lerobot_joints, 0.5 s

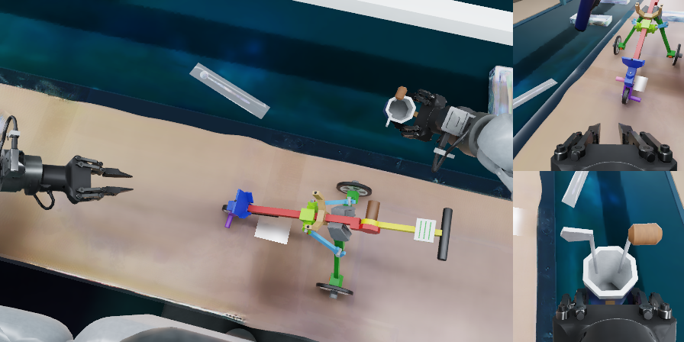R joints 48 31 -104 91 41 -6 -28, 605 -230 183, 45 41 -79, 88 -10 46, 54. L joints 58 16 17 -110 -56 -20 36, 310 292 171, 29 -74 -61, -93 -37 1, 28. Camera 136 -28 1060, 28 7 -96, 24 -97 0
{"right_j1.pos": 47.9, "right_j2.pos": 30.7, "right_j3.pos": -103.8, "right_j4.pos": 91.2, "right_j5.pos": 41.1, "right_j6.pos": -6.3, "right_j7.pos": -27.8, "right_grip.pos": 60, "left_j1.pos": 58.0, "left_j2.pos": 16.3, "left_j3.pos": 17.4, "left_j4.pos": -109.6, "left_j5.pos": -56.3, "left_j6.pos": -20.5, "left_j7.pos": 35.7, "left_grip.pos": 32}

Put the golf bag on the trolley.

{"right_j1.pos": 55.5, "right_j2.pos": 27.2, "right_j3.pos": -109.0, "right_j4.pos": 99.9, "right_j5.pos": 12.0, "right_j6.pos": 5.7, "right_j7.pos": -25.9, "right_grip.pos": 49, "left_j1.pos": 58.0, "left_j2.pos": 16.3, "left_j3.pos": 17.4, "left_j4.pos": -109.6, "left_j5.pos": -56.3, "left_j6.pos": -20.5, "left_j7.pos": 35.7, "left_grip.pos": 32}
